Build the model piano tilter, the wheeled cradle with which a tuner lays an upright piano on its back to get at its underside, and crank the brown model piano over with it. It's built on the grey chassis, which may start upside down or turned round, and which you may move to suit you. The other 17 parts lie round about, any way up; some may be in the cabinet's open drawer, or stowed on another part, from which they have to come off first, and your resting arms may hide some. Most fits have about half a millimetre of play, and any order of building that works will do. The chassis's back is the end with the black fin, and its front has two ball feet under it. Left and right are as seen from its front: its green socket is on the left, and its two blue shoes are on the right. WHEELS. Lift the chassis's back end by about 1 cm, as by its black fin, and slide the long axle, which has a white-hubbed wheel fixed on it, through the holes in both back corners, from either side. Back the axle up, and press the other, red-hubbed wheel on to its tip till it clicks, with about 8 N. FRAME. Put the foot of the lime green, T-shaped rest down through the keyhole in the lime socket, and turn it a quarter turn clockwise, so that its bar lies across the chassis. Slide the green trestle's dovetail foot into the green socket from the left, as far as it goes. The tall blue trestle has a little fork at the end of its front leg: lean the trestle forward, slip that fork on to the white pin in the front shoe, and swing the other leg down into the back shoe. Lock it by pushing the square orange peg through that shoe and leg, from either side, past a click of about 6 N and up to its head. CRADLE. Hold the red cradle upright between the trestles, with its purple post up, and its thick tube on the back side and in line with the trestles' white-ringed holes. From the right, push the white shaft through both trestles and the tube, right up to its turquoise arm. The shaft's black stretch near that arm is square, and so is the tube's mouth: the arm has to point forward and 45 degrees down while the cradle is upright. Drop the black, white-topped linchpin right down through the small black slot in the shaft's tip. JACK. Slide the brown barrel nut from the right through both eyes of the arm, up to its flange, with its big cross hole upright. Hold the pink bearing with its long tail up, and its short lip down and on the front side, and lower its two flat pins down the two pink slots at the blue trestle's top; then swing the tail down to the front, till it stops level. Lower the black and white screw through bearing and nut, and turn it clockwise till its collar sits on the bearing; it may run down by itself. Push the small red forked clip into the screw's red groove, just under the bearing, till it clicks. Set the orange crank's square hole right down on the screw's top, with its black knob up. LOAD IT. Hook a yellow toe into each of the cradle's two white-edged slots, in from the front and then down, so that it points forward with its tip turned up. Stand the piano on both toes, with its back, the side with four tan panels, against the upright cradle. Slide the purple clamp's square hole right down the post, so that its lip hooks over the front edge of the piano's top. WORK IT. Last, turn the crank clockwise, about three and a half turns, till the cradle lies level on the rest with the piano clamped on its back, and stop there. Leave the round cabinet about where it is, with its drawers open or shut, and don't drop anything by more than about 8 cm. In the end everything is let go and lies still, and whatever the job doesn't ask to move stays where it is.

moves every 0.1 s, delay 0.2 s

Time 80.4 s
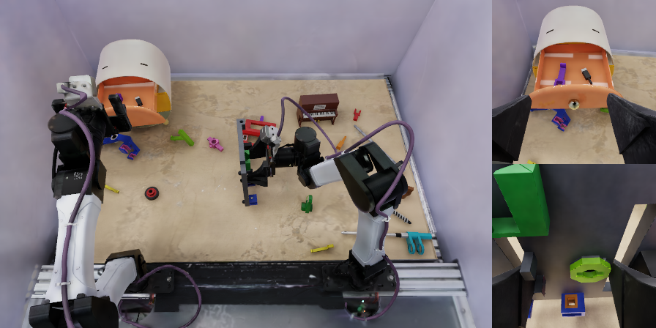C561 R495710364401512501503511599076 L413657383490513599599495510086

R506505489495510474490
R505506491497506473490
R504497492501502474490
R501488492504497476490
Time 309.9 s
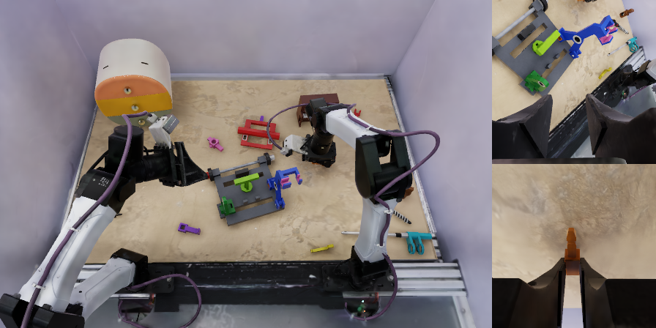C561 R567736380504600501507499600015 L473679347575547547565434463038

R500503500
R501503499
R501503499
R501503499
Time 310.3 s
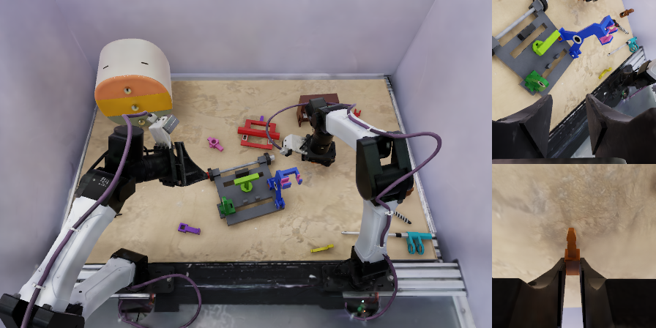C561 R566735380504600502506497600015 L473679347575547547565434463038

R501503499
R501502499
R501502499
R501502499
R500502499
R500502499
R500502499
R501502499
R500502499
R500502499
R500502499
R501505500
R501508500499501501490
R501507500
R501507500
R500507501500502501490
R500506502
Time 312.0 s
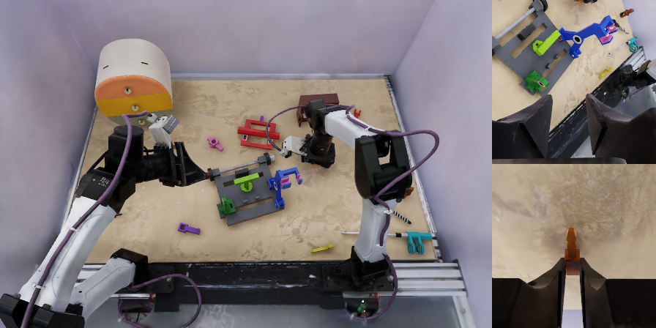C561 R566737380504600501506499600015 L473679347575547547565434463038

R500507502
R500508502
R500506501
R500507502
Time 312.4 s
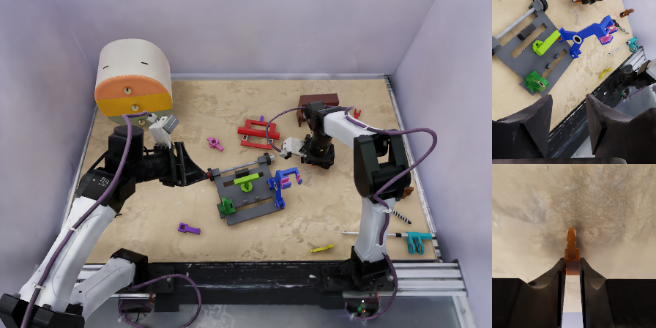C561 R566739380504600500506499600015 L473679347575547547565434463038

R500508502
R500506502
R500505501
R500500500500500500490
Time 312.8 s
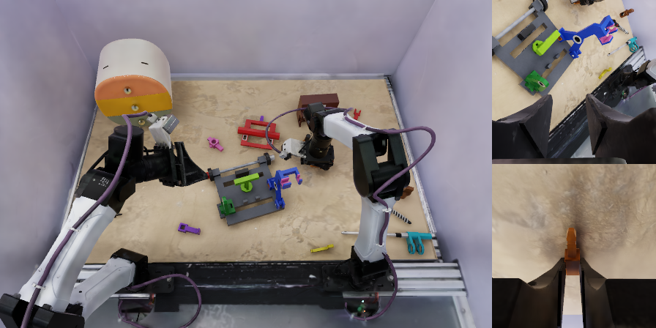C561 R566740380504600501506499600015 L473679347575547547565434463038

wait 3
R501500501500500500514
R500499501500500500514
R500499500500500500513
hold
hold
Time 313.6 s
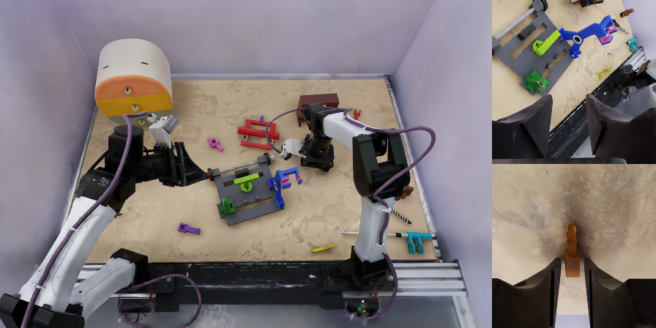C561 R566740380504600500506499600027 L473679347575547547565434463038

hold
R500492500
R500485500
R500472500500503500500
R501459501501506501500
R501455503501520502500
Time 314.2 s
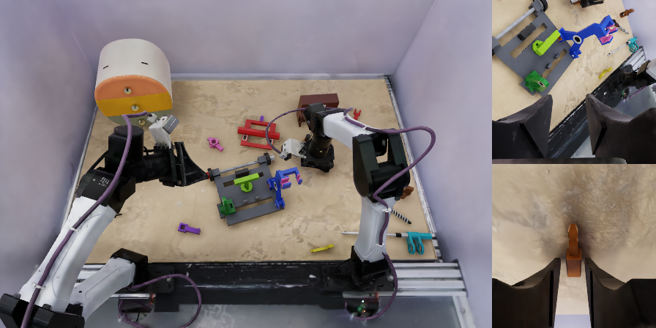C561 R566740379504600499506500600028 L473679347575547547565434463038

R502456501501532503500
R504461498501544504509
R505468495499550506509
R504475492498554506507
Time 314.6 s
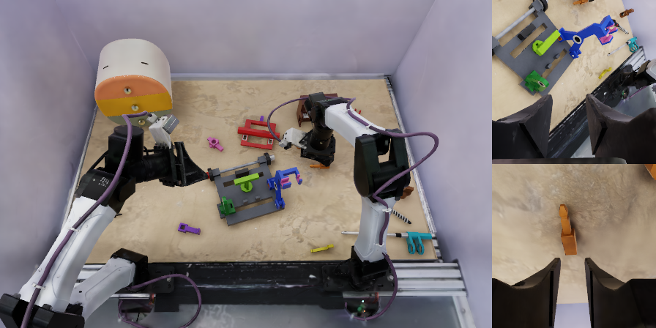C561 R566731381504600500522500598029 L473679347575547547565434463038

R502479493497555507500
R500484494496556507500
R499487495495556507500
R499491496495556507500
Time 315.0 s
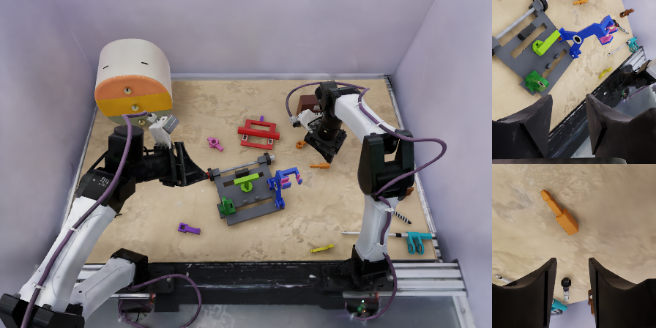C561 R566725381500600499564500576036 L473679347575547547565434463038

R498492496494556507500
R498492498495556507500
R498492500495556507500
R498494502495556507500
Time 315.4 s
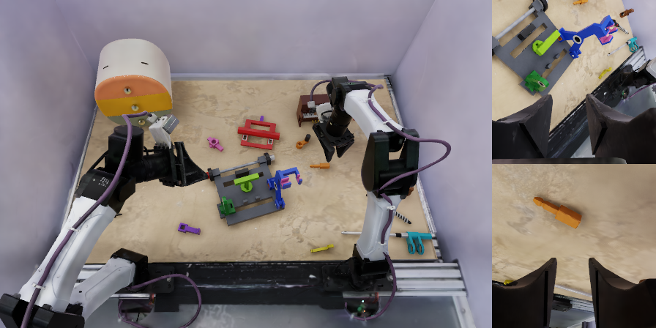C561 R566723380495600496594506535036 L473679347575547547565434463038

R498495503495555507500
R497497503494555507500
R497499502494555506500
R498502501493555507500
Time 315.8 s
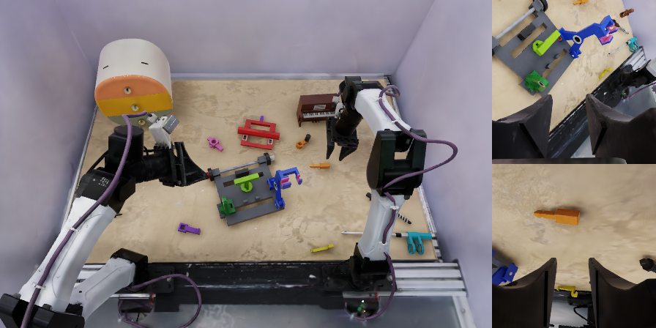C561 R566722382489599496598510484036 L473679347575547547565434463038

R499503502493556507500
R499501505495556506500
R500498507496556506500
R499497509496555506500
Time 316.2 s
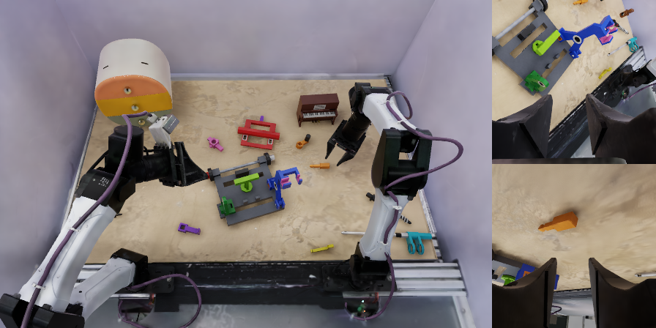C561 R566726382483598492577508437036 L473679347575547547565434463038

R500494511497555506500
R501493512498551505500
R501494511497547505500
R501492511499538504500
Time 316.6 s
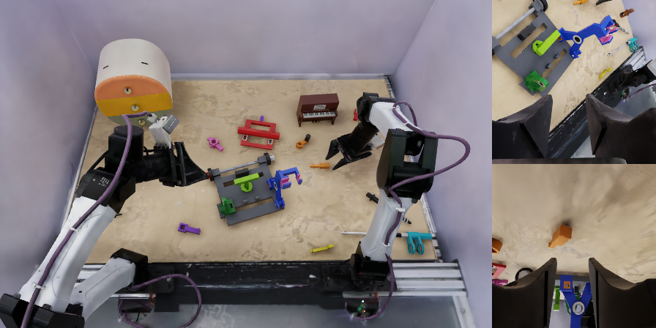C561 R567731383477597493537502407036 L473679347575547547565434463038

R501491511500531504500
R501489509502521503500
R500486508503513502500
R500485507504508501500
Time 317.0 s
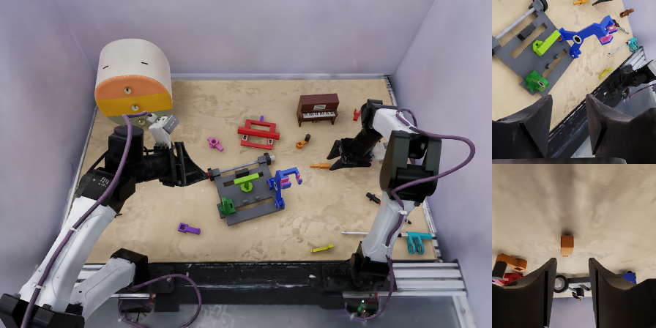C561 R569733385473596496500496400036 L473679347575547547565434463038

R501485506504505501500
R500485504504503501500
R500485504504502501500
R501486503504502501500
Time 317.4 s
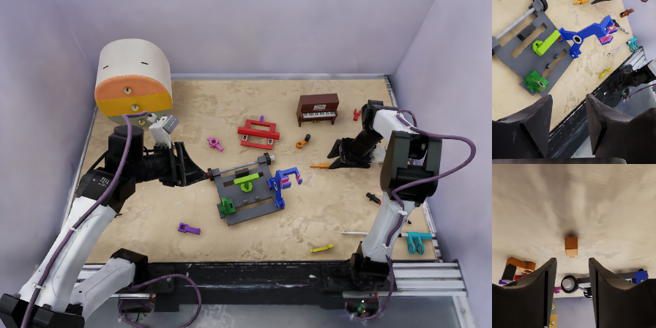C561 R569733386473596497495496400036 L473679347575547547565434463038

R501491502
R501497500
R500502499
R499503498
